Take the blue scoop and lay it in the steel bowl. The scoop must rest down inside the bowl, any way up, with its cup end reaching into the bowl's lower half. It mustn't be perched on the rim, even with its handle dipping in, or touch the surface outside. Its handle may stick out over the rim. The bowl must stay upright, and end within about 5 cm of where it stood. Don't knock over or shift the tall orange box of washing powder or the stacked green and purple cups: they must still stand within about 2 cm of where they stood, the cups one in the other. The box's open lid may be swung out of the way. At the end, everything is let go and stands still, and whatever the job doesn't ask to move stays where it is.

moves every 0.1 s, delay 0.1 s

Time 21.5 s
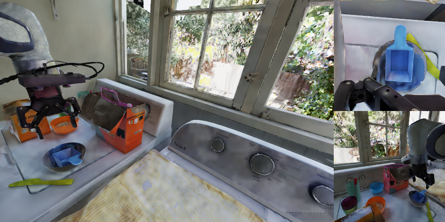C523 R425568344525595483444500417088e382450252

done
